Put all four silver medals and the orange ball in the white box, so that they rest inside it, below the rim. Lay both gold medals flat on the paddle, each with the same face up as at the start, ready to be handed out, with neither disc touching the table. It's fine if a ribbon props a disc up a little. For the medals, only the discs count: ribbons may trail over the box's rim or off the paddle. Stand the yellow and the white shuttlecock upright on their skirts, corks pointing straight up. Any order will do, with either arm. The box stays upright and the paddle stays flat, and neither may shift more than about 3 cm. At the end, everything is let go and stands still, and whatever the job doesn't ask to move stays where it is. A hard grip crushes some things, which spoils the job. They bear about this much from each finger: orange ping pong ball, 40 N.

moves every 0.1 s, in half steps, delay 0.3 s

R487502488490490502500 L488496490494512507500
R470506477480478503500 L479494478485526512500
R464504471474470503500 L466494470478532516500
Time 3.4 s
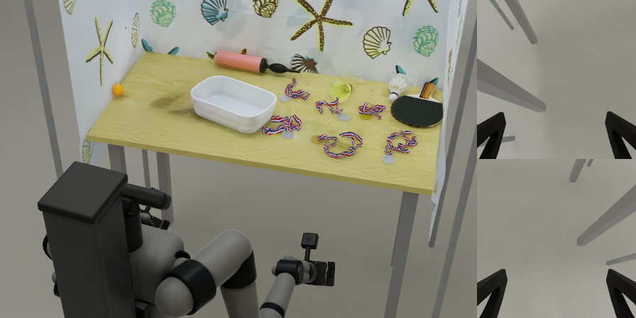C538 R562903642536567565593479470089e514847535 L437900691517566573590519462089e402847578

R463504469473468501500 L461492470477534519500
R465494468471466502500 L461482470477538519500
R463490469469464503500 L458478467475540520500
R465482468468464501500 L453474464474540522500
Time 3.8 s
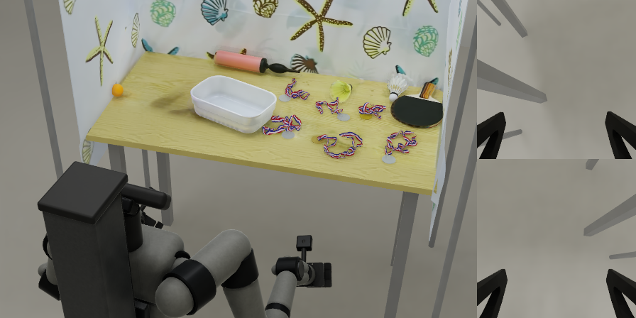C538 R557904637526577559597478487089e520845532 L434898687523574563581521445089e392843580

R464478466467462502500 L451472460475542524500
R464472466465460502500 L449466459475544524500
R469464467465460502500 L444462459473544525500
R473454472464460500500 L444454459473546525500
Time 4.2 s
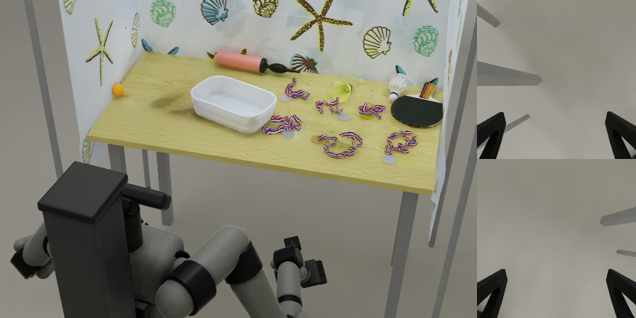C538 R549903630510589545597480517089e532836531 L427894679528587541558519421089e377831586

R473446474464458500500 L447446460476546526500
R478438476471456498500 L447440460481542524500
R488436474479454495500 L449438459486540520500
R483432476489448493500 L449438453493536515500
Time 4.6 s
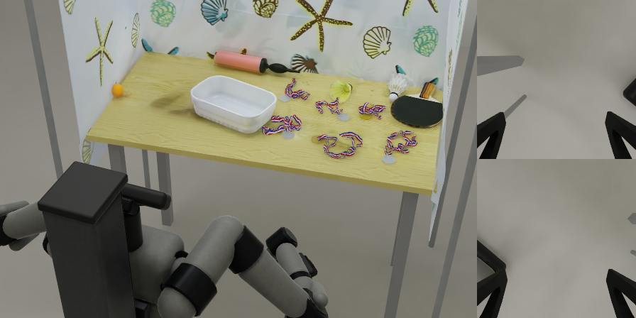C538 R540898624498597524589491546089e542822535 L420888670524596517530509405089e366813592

R472424483498444494500 L447440449498530511500
R472418483502442495500 L448438447499528509500
R480420480500444496500 L446436452502528510500
R482418479498446494500 L448432451502528510500
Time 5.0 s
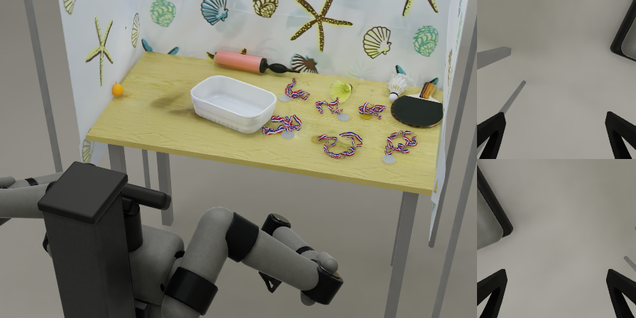C538 R535887617495600505568500573089e549803539 L412876661513599502500502400089e359794592

R483414483500448494500 L450430450502526510500
R482412485500448496500 L451428454503524509500
R484412485498450494500 L456428456503524509500
R486416484498454494500 L461428457503522508500
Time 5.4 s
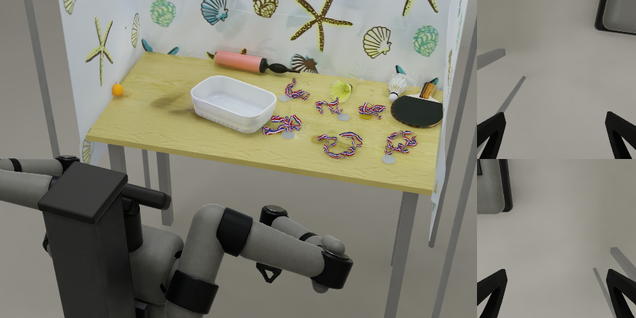C538 R528869613496600503529499596089e553785534 L403862648508600499475501403089e355767584

R484418487499456496500 L462430461503522508500
R489420487499462496500 L465434464503520508500
R491420493500464496500 L468436465503518508500e516448434
R490454495499478498500 L478462480502510506500e506476457
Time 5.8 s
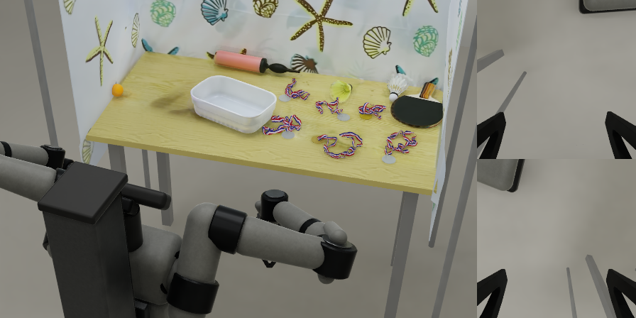C538 R524852610498600501494499600089e553773528 L396848638504600499458501409089e359746574

R494486496500494500500 L491482499
R496502495 L497498503
R494502496
R493502498
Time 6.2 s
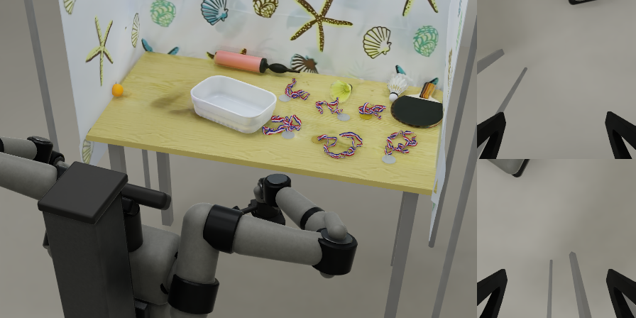C538 R523839610502600501474499597089e552766525 L392838633501600501450501414089e362737564

R493502498
R495502498
R495502498
R497502499
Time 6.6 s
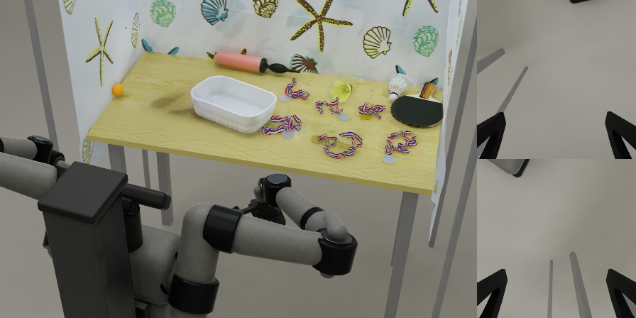C538 R523839609501600501475499597089e552766525 L392838633501600501449502414089e362737564

hold
R500488500e501488502 L500486500e500486500
R500474500e501474502 L500472500e500472500
R503460503e501464502 L498464501e498462501
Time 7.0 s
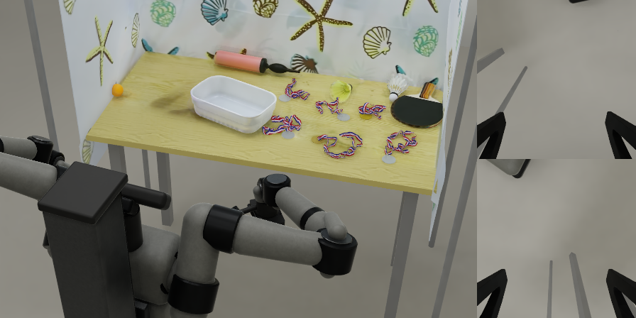C538 R523839609501600501474499597089e552766525 L392838633501600501449501414089e362737564

R509458507e505460502 L497466497e491458505
R506458504e506456504 L501460497e488452509
R507452506e506452504 L502456499e489450506
R506450504e503452503 L501454502e493450505
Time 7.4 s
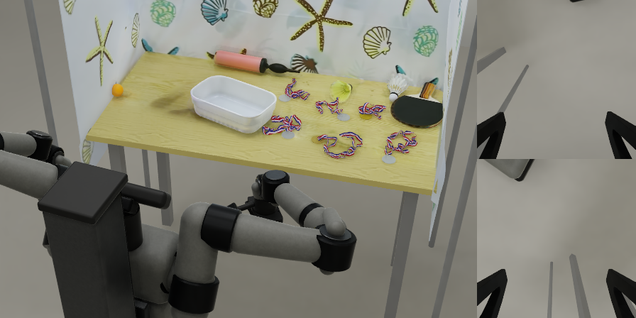C538 R521836608500600500474500597089e552762524 L391834633500600501449501414089e363733563

R506452504e503454503 L498456501e493452505
R505454502e506454504 L499456498e491450505
R506452504e503454503 L502456499e493452505
R505452507e504454505 L501456502e491452505
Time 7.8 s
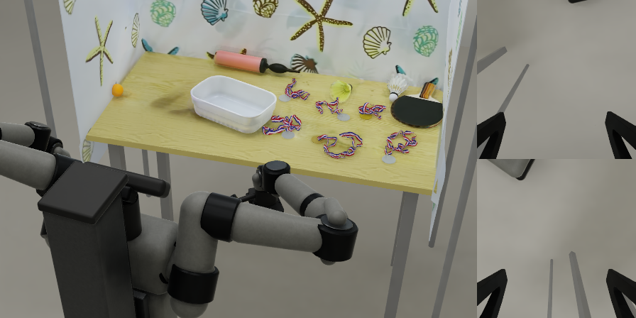C538 R521829608500600500474500597089e552755524 L392827633500600501449501414089e363726563

R505454502e506452504 L500456500e489450506
R505454502e505452502 L502456499e491450505
R506452504e503454503 L501454502e495452504
R506452504e503456503 L499456503e493452505
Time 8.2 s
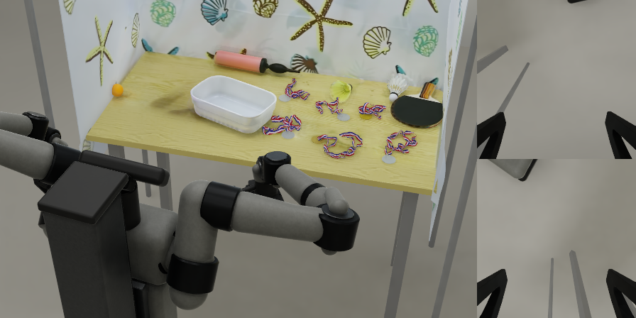C538 R521823608500600500474500597089e552749524 L392821633500600501449501414089e363720563

R505454502e504454505 L499458498e491452505
R506452504e503452503 L500456500e492452503
R506454504e503454503 L500458500e491454505
R505454502e506454504 L500454500e491450505
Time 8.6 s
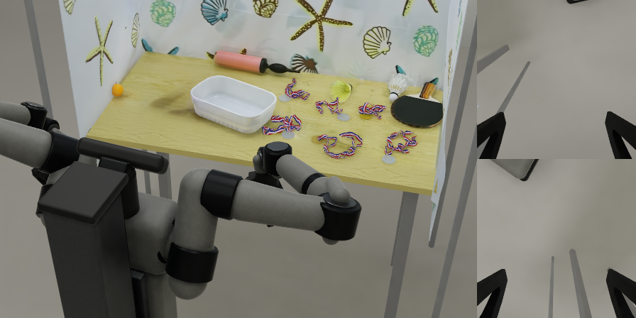C538 R522815608500600500474500597089e552741524 L392813633500600501448501414089e363712564

R506452504e503454503 L502454499e493450505
R507452506e504454505 L500456500e491452505
R506456504e506454504 L499458498e489452506
R503468503e506468504 L500472500e491466505
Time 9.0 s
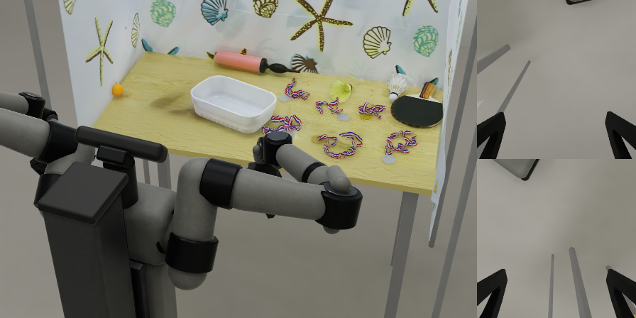C538 R521808608500600500474500597089e552734524 L392806633500600501449501414089e363705563

R506482504e506484504 L500486500e490480508
R505496502e506494504 L502494499e488488509
R503496503e506494504 L502496499e488490509
R505496502e506494504 L502496499e488490509
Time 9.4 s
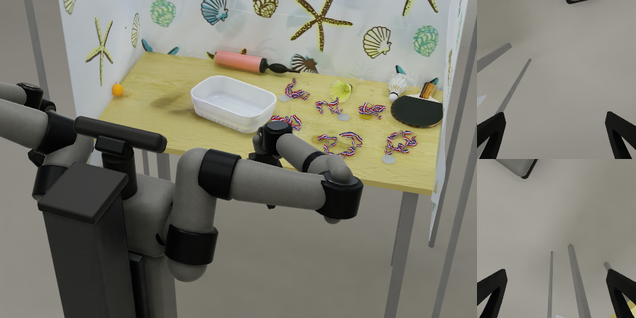C538 R522802609500600501474499597089e551729524 L391801633500600501449501414089e363700563

R504498500 L502496499e488490509
R503498501 Le488490509
Le488490509
R503498501 Le488490509
Le489490510
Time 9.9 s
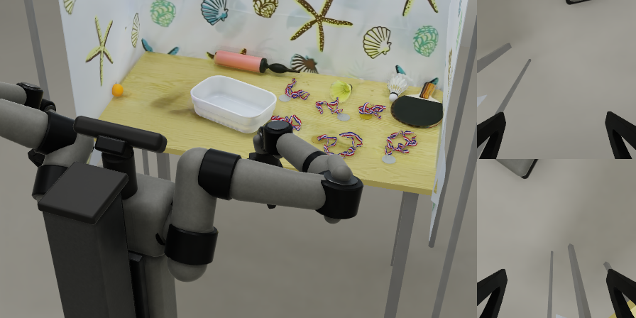C538 R522802609500600501474500597089e551728524 L391801633500600501449501414089e363700563

Le489490510
Le486490509
B505500500
R499494503e500502500 L503496501e504498499 B510500500
Re499508498 L498496505e509502495 B515499500
R499504496 L496502501e509506495 B518499500
R498504494 L498504501e506508493 B519499500
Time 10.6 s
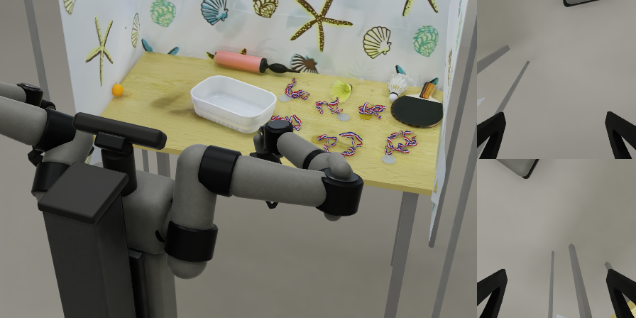C538 R522801609500600500474500597089e552727525 L392801632500600500449500414089e362699564

Le508506493 B519498500
Le509506495 B519498500
Le510504492 B519498500
Le510504492 B519498500
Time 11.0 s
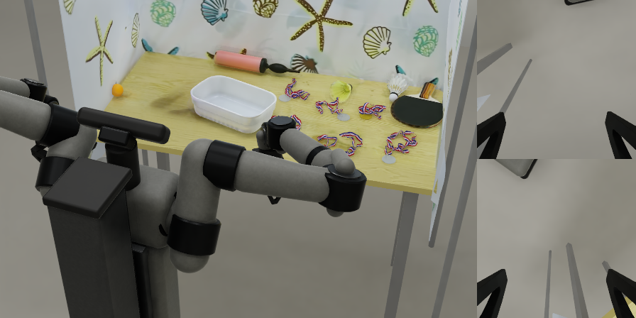C538 R524801613500600501474499597089e554728529 L393800636500600500449500414089e364699568

Le510504492 B519498500
Le510504492 B519498500
Le510504492 B519498501
Le510504492 B519498500
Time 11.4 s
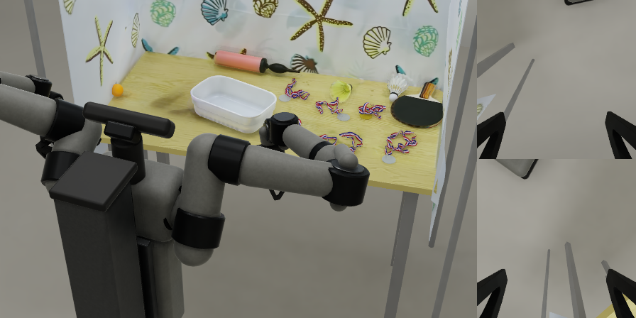C538 R526802617500600501474499597089e556728533 L395800641500600500449500414089e366699572

Le510504492 B519498500
Le510504492 B519498500
Le510504492 B519498500
Le510504492 B519498500
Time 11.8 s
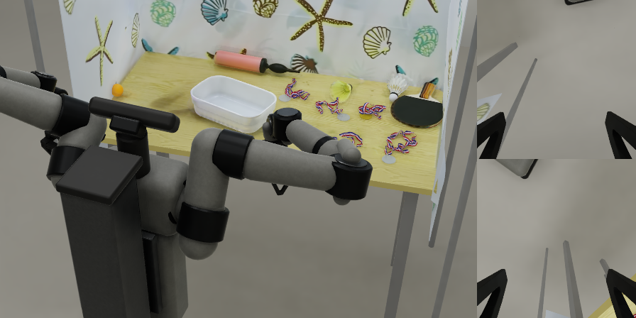C538 R528802622500600501474499597089e558728538 L397800645500600500449500414089e368699577

Le510504492 B519498500
Le510502492 B519498500
Le510502492 B519498500
Le510502492 B519498500
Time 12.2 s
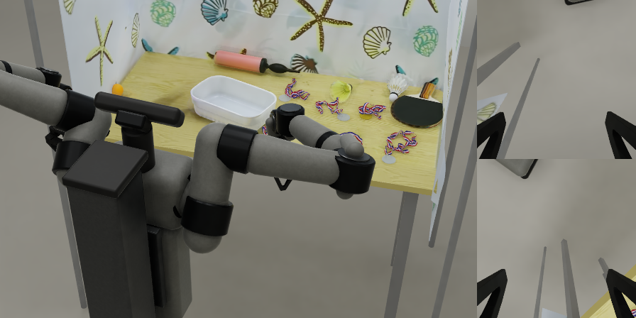C538 R529802626500600501474499597089e559728542 L399800649500600500449500414089e369699581

Le510502492 B519498500
L500496500e510502492 B519498500
Le510502492 B519498500
Le510504492 B519498500
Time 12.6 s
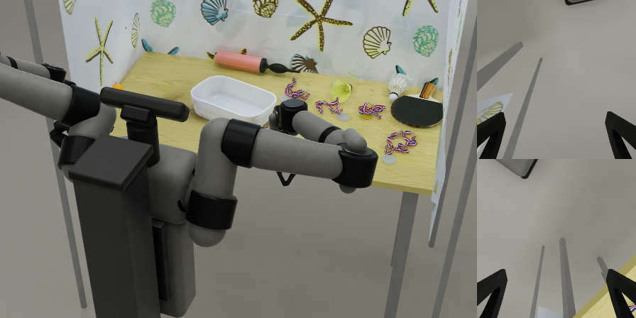C538 R531802631500600501474499597089e561728547 L401800654500600500449500414089e371699586

Le510504492 B519498500
Le510504492 B519498500
Le510504492 B519498500
Le510504492 B519498500
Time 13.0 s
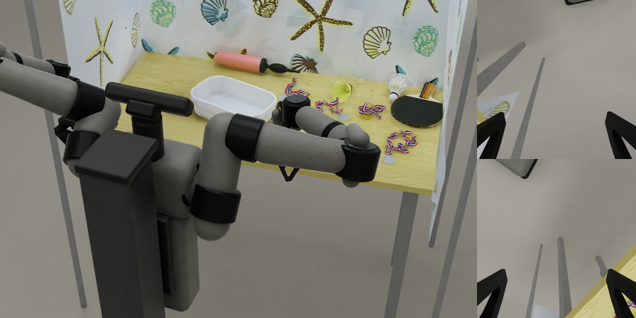C538 R533802635500600501474499597089e563728551 L403800659500600500449500414089e373699590

Le510504492 B519498500
Le510504492 B519498500
Le510504492 B519498500
Le510504492 B519498500
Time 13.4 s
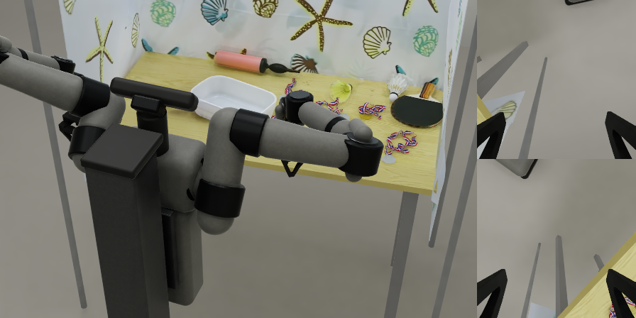C538 R535802639500600501474499597089e565728555 L405800663500600500449500414089e375699595

Le510504492 B519498500
Le510504492 B519498500
Le510504492 B519498500
Le510504492 B519498500
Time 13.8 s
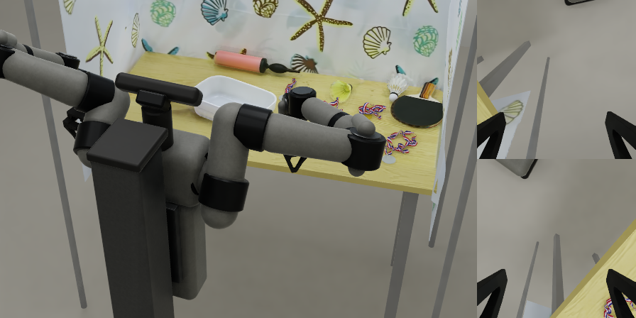C538 R537802643500600501474499597089e567728559 L406801667500600500449500414089e377699599

Le510504492 B519498500
Le510504492 B519498500
Le511504494 B519498500
Le511504494 B519498500
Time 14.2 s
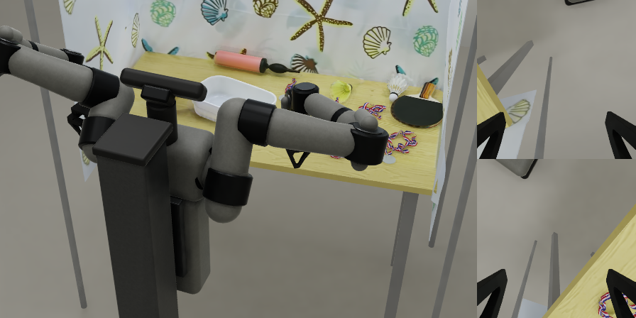C538 R539802648500600501474499597089e569728564 L409800672500600500449500414089e379699604

Le511504494 B519498500
Le511504494 B519498500
Le511504494 B519498500
Le510504492 B519498500
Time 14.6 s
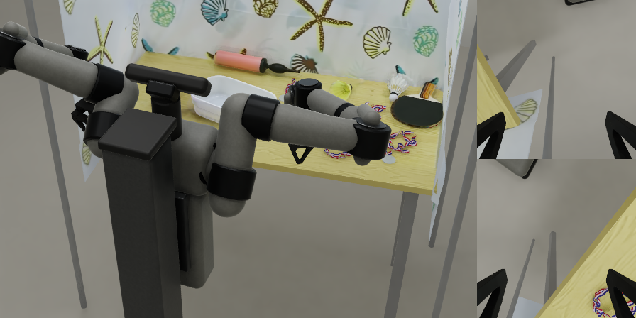C538 R541802653500600501474499597089e571728569 L410800676500600500449500414089e381699608

Le510504492 B519498500
Le510504492 B519498500
Le511504494 B519498500
Le510504492 B519498500
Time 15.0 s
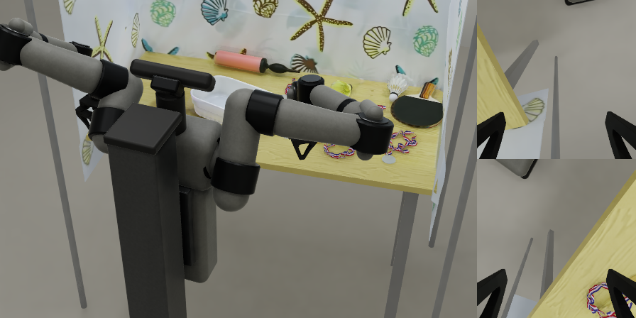C538 R543802657500600501474499597089e573728573 L412800681500600500449500414089e383699612

Le510504492 B519498500
Le510504492 B519498500
Le511504494 B519498500
Le511504494 B519498500
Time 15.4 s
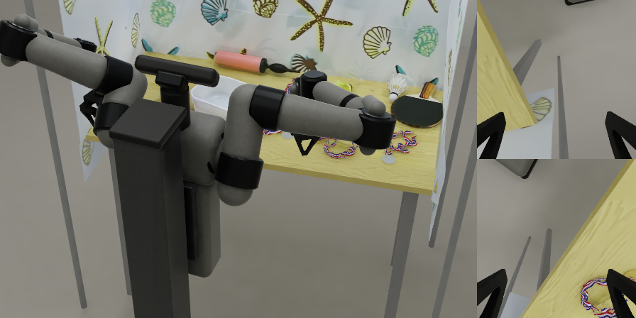C538 R545802662500600501474499597089e575728578 L414800685500600500449500414089e385699617

Le510504492 B519498500
Le510504492 B519498500
Le510504492 B519498500
Le511504494 B519498500
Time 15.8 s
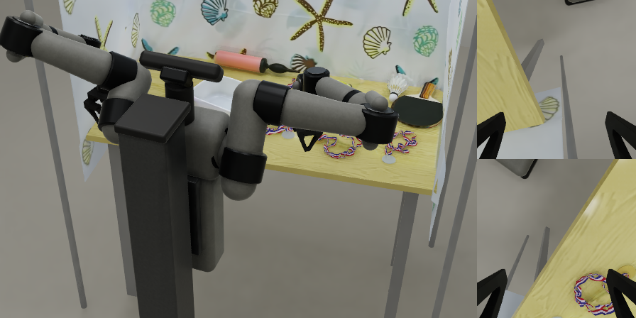C538 R547802666500600501474499597089e577728582 L416800690500600500449500414089e387699621

Le511504494 B519498500
Le510504492 B519498500
Le510504492 B519498500
Le510504492 B519498500
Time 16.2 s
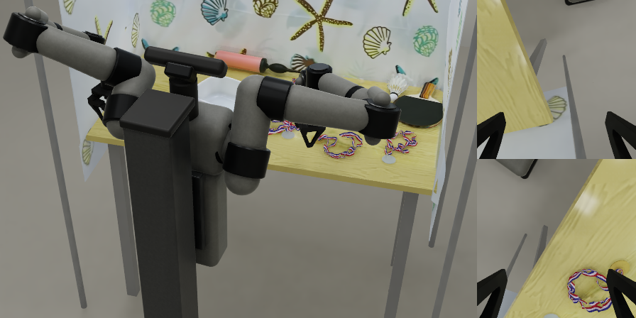C538 R549802670500600501474499597089e579728586 L418800694500600500449500414089e389699625

Le511504494 B518498500
Le510504492 B518498500
Le510504492 B519498500
Le510504492 B519498500
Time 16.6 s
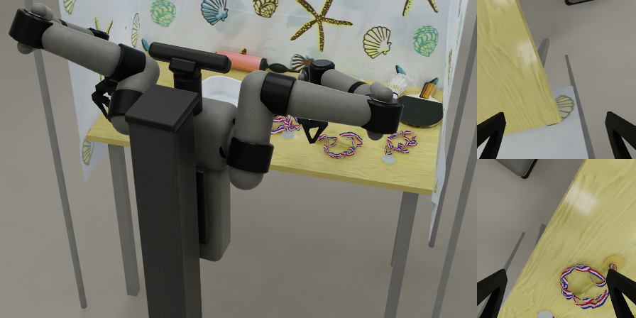C538 R551802675500600501474499597089e581728591 L420800698500600500449500414089e391699630

Le511504494 B519498500
Le511504494 B519498500
Le510504492 B519498500
Le510504492 B519498500
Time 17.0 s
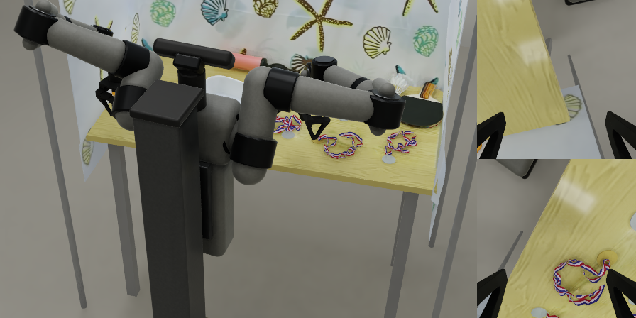C538 R553802679500600501474499597089e583728595 L422800703500600500449500414089e393699635

Le510504492 B519498500
Le511504494 B519498500
Le511504494 B519498500
Le510504492 B519498500
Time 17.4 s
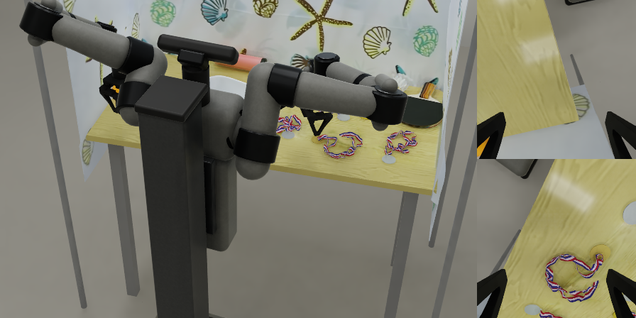C538 R555802684500600501474499597089e585728600 L424800707500600500449500414089e395699639

Le510504492 B519498500
Le510504492 B519498500
Le511504494 B519498500
Le511504494 B519498500
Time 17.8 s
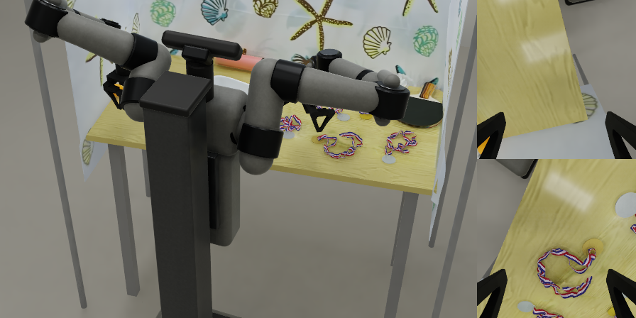C538 R556802688500600501474499597089e586728604 L426800711500600500449500414089e396699643

Le510504492 B519498500
Le510504492 B519498500
Le510504492 B519498500
Le511504494 B519497500
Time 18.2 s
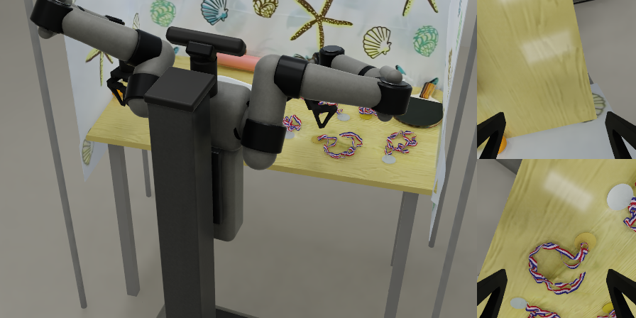C538 R559802693500600501474499597089e589728609 L428800716500600500449500414089e398699648

Le510504492 B519497500
Le510504492 B519498500
Le510504492 B519498500
Le511504494 B519498500
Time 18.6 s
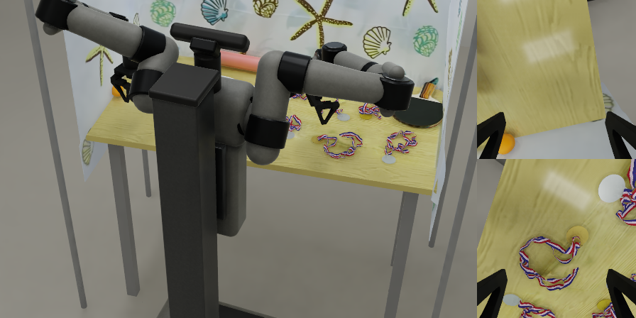C538 R561802697500600501474499597089e590728613 L430800721500600500449500414089e400699652

Le511504494 B519498500
Le510504492 B519498500
Le510504492 B519498500
Le510504492 B519498500
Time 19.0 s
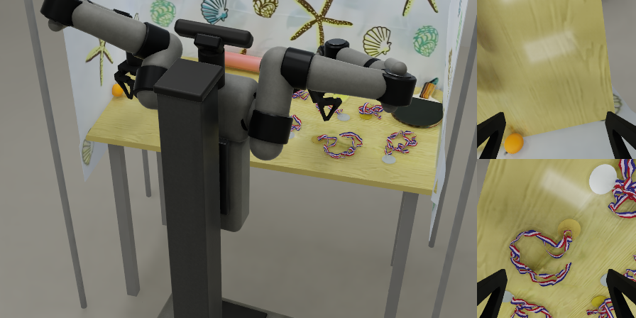C538 R563802702500600501474499597089e592728618 L432800725500600500449500414089e402699657

Le511504494 B519498500
Le511504494 B519498500
Le510504492 B519498500
Le510504492 B519498500
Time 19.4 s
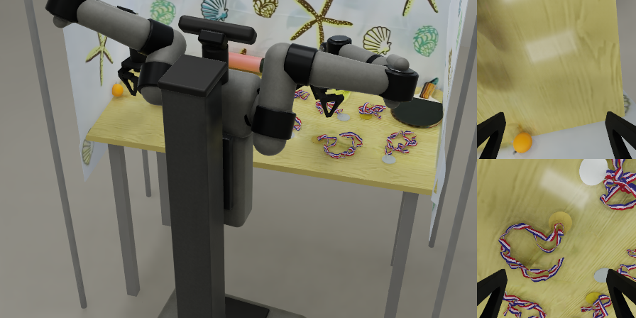C538 R564802705500600501474499597089e594728621 L434800729500600500449500414089e404699661

Le510504492 B519498500
Le511504494 B519498500
Le511504494 B519498500
Le510504492 B519498500
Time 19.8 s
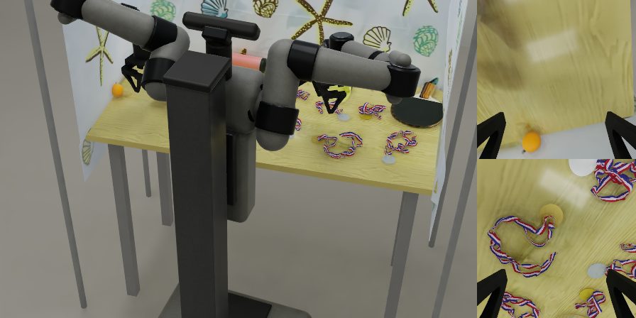C538 R566802710500600501474499597089e596728626 L436800734500600500449500414089e406699666

Le510504492 B519498500
Le510504492 B519498500
Le511504494 B519498500
Le511504494 B519498500
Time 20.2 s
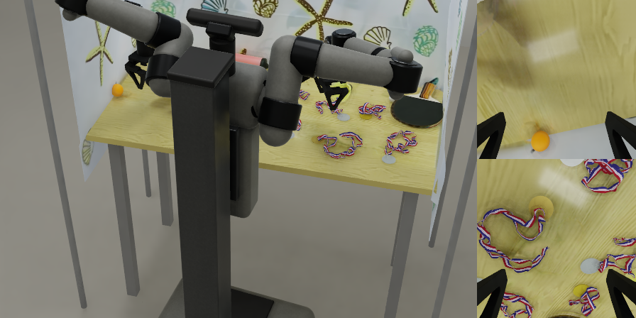C538 R568802715500600501474499597089e598728631 L438800739500600500449500414089e408699670

Le510504492 B519498500
Le510504492 B519498500
Le510504492 B519498500
Le511504494 B519498500
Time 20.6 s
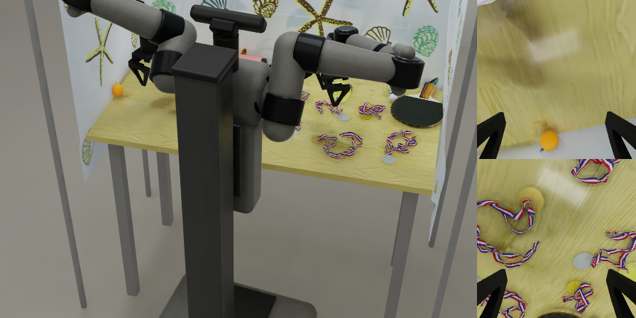C538 R570802719500600501474499597089e600728635 L440800743500600500449500414089e410699674

Le511504494 B519498500
Le510504492 B519498500
Le510504492 B519498500
Le510504492 B519498500
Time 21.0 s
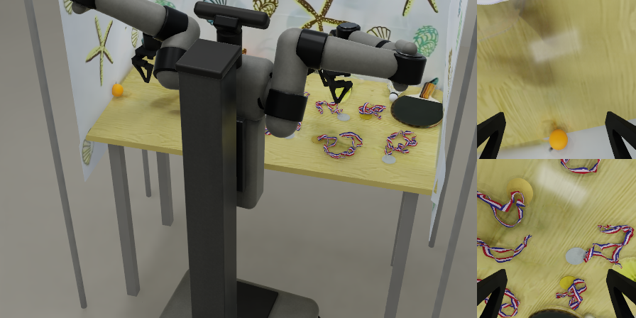C538 R572802723500600501474499597089e602728639 L441800747500600500449500414089e412699678

Le511504494 B519498500
Le511504494 B519498500
Le510504492 B519498500
Le510504492 B519498500
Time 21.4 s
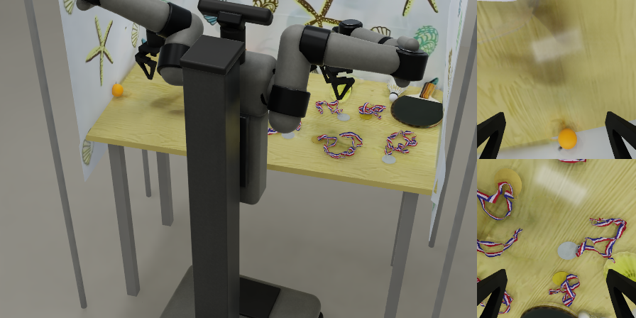C538 R574802728500600501474499597089e604728644 L443800751500600500449500414089e414699683

Le510504492 B519498500
Le511504494 B519498500
Le510504492 B514498500
Le510504492 B509498500
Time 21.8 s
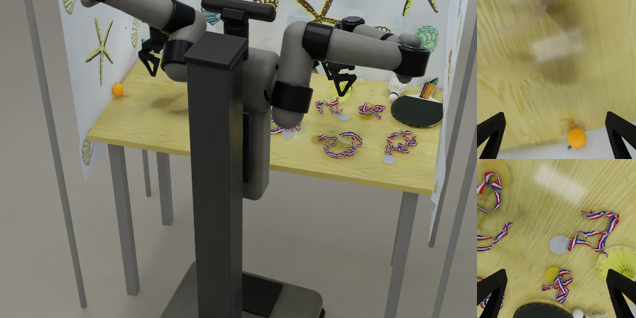C538 R576802733500600501474499597089e606728649 L445800756500600500449500414089e416699688

Le510504492
Le511504494
Le511504494
Le510504492
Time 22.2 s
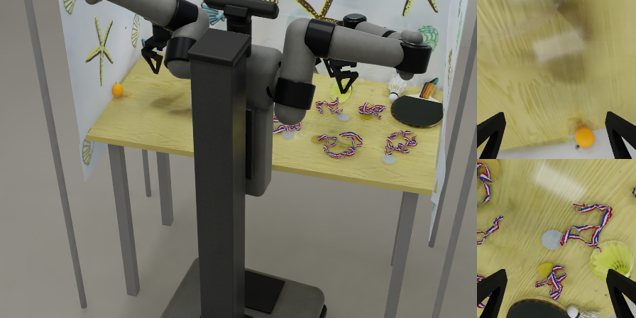C538 R578802736500600501474499597089e608728652 L447800760500600500449500414089e418699691

R509504484500496500500
R519510470500492500500
R539518443500480500487
R548528423500470500487
R562538401498464501481
R566540395500462500489
